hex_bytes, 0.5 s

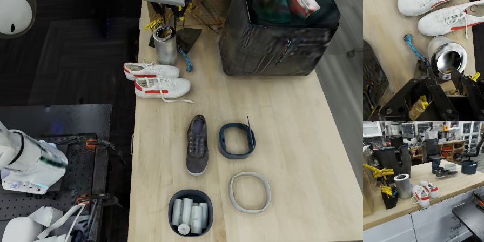R -48 616 746, 0 100 1, -97 -1 23, 37. Camera 845, -1 89 46, 100 1 0

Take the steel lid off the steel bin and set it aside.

7F8801801808802802967
